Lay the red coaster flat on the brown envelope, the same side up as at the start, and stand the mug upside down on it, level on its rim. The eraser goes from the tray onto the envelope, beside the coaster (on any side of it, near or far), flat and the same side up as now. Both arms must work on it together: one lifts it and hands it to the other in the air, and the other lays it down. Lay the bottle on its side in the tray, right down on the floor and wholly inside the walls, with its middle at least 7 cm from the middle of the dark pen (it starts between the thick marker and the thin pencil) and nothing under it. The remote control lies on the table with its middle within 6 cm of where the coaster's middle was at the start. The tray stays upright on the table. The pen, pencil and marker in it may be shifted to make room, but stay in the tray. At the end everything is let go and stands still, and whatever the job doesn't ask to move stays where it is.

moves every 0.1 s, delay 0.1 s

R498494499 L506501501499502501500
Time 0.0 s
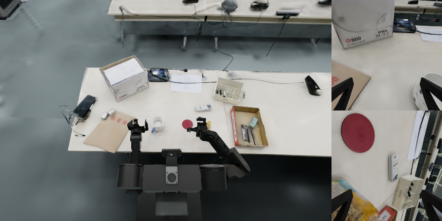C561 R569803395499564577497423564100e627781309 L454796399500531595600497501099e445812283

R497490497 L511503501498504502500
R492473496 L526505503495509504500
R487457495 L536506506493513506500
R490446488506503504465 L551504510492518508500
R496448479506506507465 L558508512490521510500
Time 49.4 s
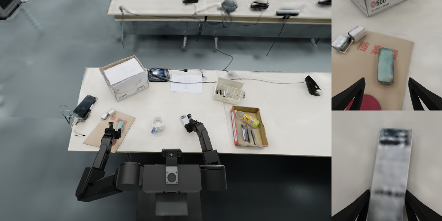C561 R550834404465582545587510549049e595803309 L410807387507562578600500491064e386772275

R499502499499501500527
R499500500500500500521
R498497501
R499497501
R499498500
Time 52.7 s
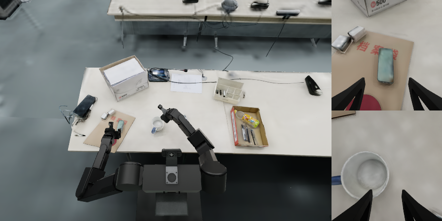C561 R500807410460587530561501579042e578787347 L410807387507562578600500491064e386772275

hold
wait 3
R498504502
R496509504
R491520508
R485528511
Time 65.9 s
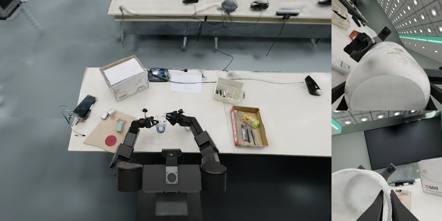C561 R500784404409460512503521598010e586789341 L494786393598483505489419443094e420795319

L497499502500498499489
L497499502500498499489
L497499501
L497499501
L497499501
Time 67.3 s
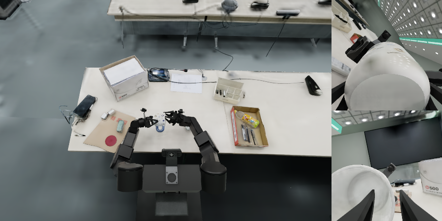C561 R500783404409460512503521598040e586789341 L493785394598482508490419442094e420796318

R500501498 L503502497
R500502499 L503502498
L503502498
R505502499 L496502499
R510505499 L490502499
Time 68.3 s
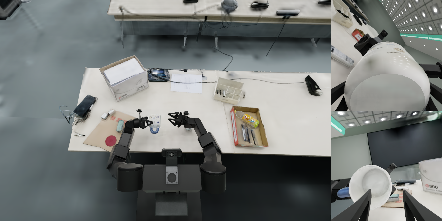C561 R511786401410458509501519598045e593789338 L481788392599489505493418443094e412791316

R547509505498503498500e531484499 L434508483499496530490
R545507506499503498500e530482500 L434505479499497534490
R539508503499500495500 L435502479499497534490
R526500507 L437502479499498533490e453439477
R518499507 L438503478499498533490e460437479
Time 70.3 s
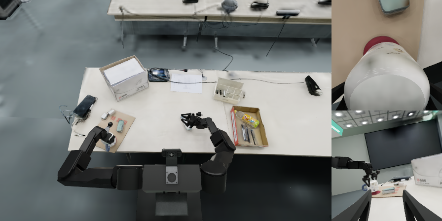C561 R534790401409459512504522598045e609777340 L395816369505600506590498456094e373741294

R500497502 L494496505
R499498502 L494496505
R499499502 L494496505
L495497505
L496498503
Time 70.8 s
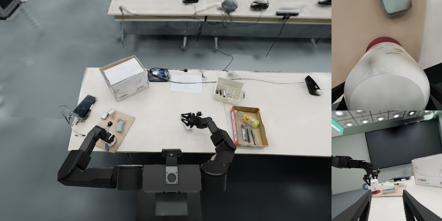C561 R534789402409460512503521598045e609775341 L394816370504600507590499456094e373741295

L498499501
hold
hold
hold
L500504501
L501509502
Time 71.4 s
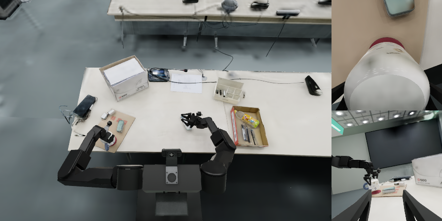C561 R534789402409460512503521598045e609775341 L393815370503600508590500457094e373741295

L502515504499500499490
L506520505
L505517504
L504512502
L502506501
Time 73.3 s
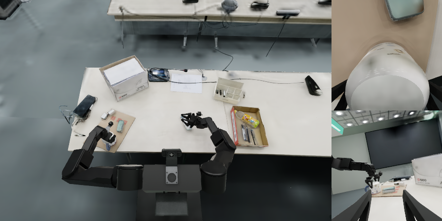C561 R534790402409460512503521598045e609775341 L394822373504600508590500456098e375747297

L500503498
L500503497
L500497498
L501491498
L500478498
L500465500
L497453498
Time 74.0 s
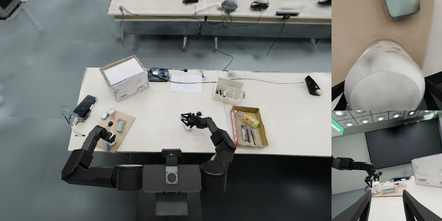C561 R534790402409460512503521598045e609775341 L394818371506600505591497458099e374743296

L496449495
L494453490502502502500e492455488
L493458487e494454488
L496471488499502502500
L500482492
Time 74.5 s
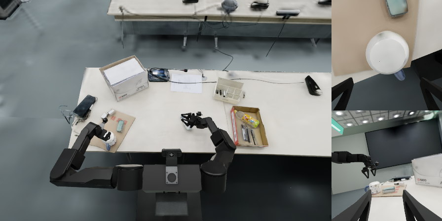C561 R534790402409460512503521598045e609775341 L390797368504600507591499458099e371728292

L503492496
L503496497
L501496498
L501496498
L501497498
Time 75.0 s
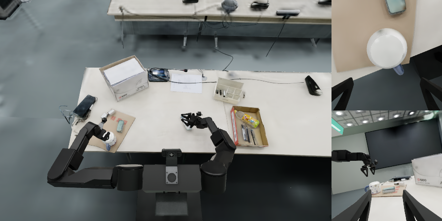C561 R534790402409460512503521598045e609775341 L391796367505600507590498457099e371725291

L502497498
L501497498
L501499499
hold
hold
hold
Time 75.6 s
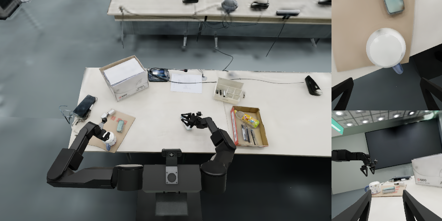C561 R534790402409460512503521598045e609775341 L391795367505600507590499457099e371724291

hold
hold
hold
hold
hold
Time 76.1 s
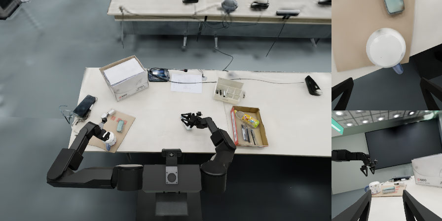C561 R534790402409460512503521598045e609775341 L391795367505600507590499457099e371724291

hold
hold
hold
hold
hold
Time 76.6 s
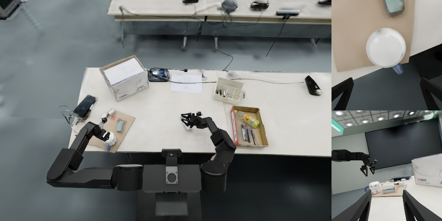C561 R534790402409460512503521598045e609775341 L391795367505600507590499457099e371724291

done
